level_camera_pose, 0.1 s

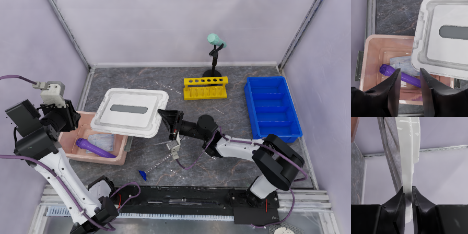R -86 705 420, -97 -11 22, 12 -99 0, 9. L -374 619 372, 3 52 86, 100 2 -4, 25. Camera 967, -3 87 50, 100 4 0
R479676355403489522512401500009 L407655343503552586600502496025

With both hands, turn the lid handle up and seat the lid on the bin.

R471674352403484521515401496000 L408657343510552585599501488025
